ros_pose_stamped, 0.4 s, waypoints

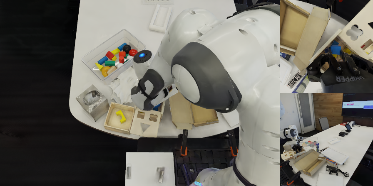R 382 204 115, -10 -21 -97, -50 85 -14, 35. Camera -10 293 1008, 45 -2 -89, -1 -100 1
pose: {position: {x: 0.3824, y: 0.2035, z: 0.1151}, orientation: {x: 0.254, y: -0.960, z: 0.091, w: 0.076}}
gripper: {position: 0.0347}

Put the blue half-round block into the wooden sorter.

pose: {position: {x: 0.3910, y: 0.2014, z: 0.0806}, orientation: {x: 0.252, y: -0.959, z: 0.109, w: 0.071}}
gripper: {position: 0.0003}
